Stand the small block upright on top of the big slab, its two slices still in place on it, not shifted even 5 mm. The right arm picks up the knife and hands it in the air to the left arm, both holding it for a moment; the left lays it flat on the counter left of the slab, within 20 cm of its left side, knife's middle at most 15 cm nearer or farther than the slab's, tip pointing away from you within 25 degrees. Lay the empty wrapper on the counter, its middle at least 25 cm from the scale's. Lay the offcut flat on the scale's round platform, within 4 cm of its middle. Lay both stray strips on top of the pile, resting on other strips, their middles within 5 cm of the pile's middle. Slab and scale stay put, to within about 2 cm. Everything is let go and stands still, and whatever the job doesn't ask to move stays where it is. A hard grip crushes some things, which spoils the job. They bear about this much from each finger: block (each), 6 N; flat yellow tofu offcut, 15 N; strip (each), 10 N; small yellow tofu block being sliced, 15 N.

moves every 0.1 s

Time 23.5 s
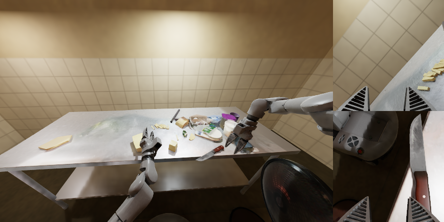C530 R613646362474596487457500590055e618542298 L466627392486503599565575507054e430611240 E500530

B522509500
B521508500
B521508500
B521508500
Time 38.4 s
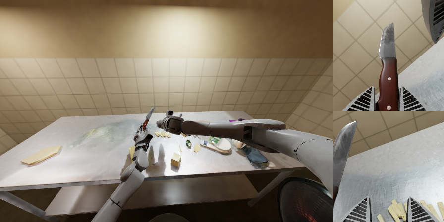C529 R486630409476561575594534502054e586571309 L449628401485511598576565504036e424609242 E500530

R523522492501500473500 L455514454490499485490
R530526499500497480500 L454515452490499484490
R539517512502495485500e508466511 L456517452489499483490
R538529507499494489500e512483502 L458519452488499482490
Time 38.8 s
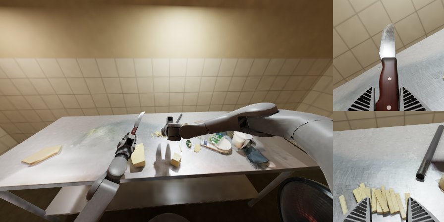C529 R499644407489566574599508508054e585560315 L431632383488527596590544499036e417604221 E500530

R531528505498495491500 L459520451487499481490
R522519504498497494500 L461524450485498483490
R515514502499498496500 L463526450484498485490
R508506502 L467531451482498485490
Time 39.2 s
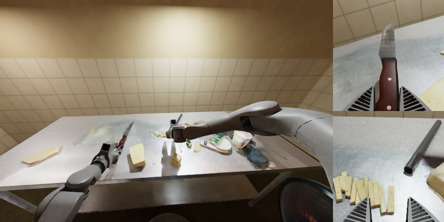C529 R506651408491568572599501512054e587558315 L416639367494544590597523495036e415598206 E500530

R504503501 L470534452481498484490
Re497490505 L477531461483498486490
R501501499e496488506 L483528471486498488490
R498494503 L490527484492499493490
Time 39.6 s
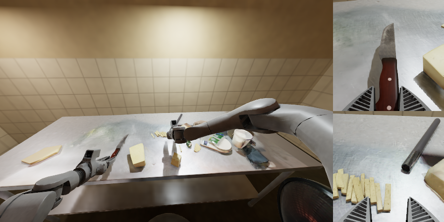C529 R507652408491568572599500512054e587556316 L406653350503564576600500496036e413595203 E500530

R498496502 L494526493
L499524497
Re496490505 L498522498
Re495488506 L499516499
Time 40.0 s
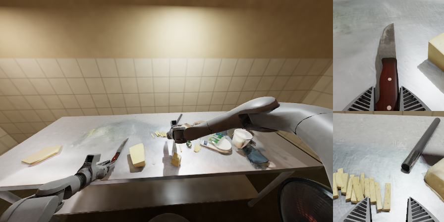C529 R507652408491569572599500512054e587554317 L405661349504565576600499496036e413595203 E500530

R497496503 L499510499
L499505499
L499503499
hold
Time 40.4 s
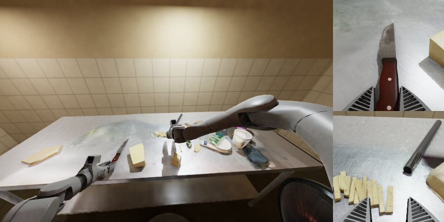C529 R506651408491568573599501512054e586553317 L405663349504565576600499496036e414595203 E500530

R502501500
hold
hold
hold
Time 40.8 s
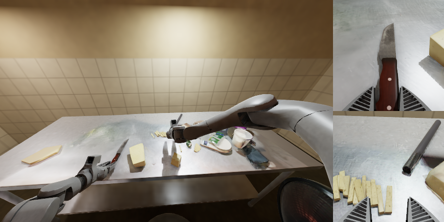C529 R507651408491568573599501512054e586553318 L405663349504565576600499496036e414595202 E500530

hold
R500505510498501500464 L500500500500500500520
R499510520496502500464 L500500500500500500520
R497514530495502499481 L500489497500500500517
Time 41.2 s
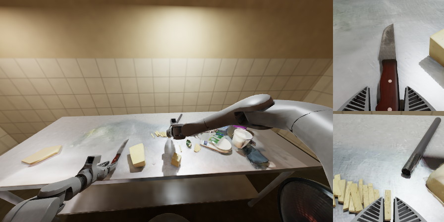C529 R507653414492571570600501510014e582554319 L405662349504565576600499496053e414595202 E500530

R497519534494502499505 L500479494
R497518526495502499500 L501467490
R497517515497501499500 L502461487
R497518505 L503468490
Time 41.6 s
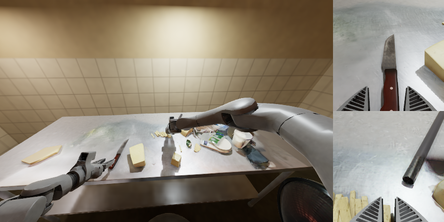C529 R506660424495574567600500507017e573557320 L404649345503565576600500496054e413593199 E500530

R498518501 L503478492
R498514499 L503489496
R499511499 L502497498
R500506499 L502500499
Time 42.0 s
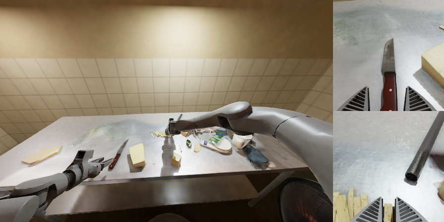C529 R505664424495574567600501507017e570560319 L405645344503565576600500496054e413592199 E500530

R500504498 L502500499
R500503498 L502500499
R500502498 L502500500
R501502499
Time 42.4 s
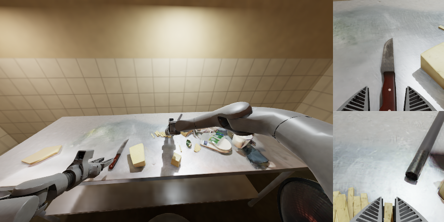C529 R505664424495574567600501507017e570561319 L405645344504565576600499496054e413592199 E500530

R501502499
R501502499
hold
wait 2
R500500500500500500493
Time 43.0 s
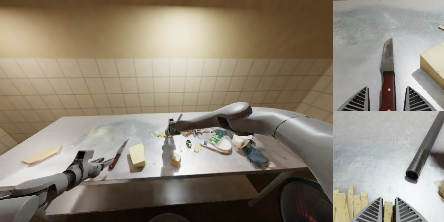C529 R505664424495575566600500508015e570561319 L405645344504565576600499496054e413592199 E500530

R500500500500500500493
hold
hold
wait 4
R500491500
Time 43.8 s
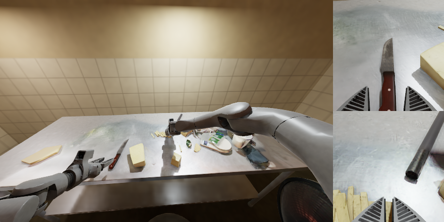C529 R505664423495575566600500508010e570560319 L405645344504565576600499496054e413592199 E500530

R500483500
R500478502
R499479502
R499487502
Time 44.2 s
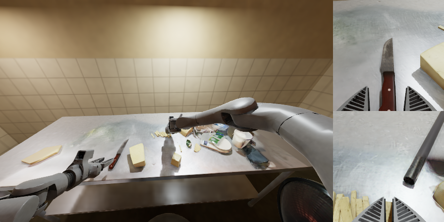C529 R506658423495575566600500508010e573557320 L405645344504565576600499496054e413592199 E500530

R499494502
R499497501
R499497501
R499497501
R499498500
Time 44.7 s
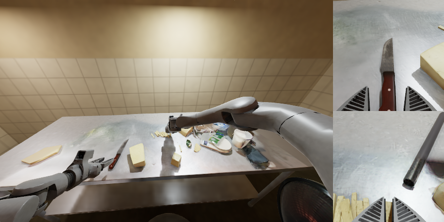C529 R506657424495575566600500508010e573556320 L405645344504565576600499496054e413592199 E500530

hold
hold
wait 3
R496500501500495500500
R493500501500491500500
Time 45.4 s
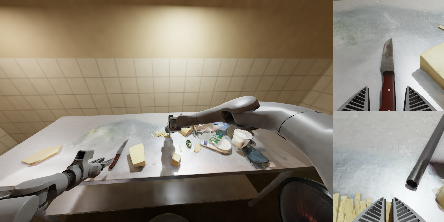C529 R504657424492575566599501512010e574555320 L405645344504565576600499496054e413592199 E500530

R490500500500482499500
R485500499500476499500
R484500499500472499500
R484499501500470499500
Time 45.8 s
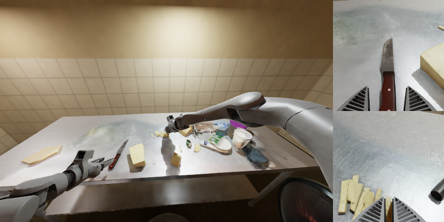C529 R496657422469575559589501546010e577552321 L405645344504565576600499496054e413592199 E500530

R486500501500471499500e501502500
R486500501500472499500e493508500
R491506498499478499500
R495508498500484499500
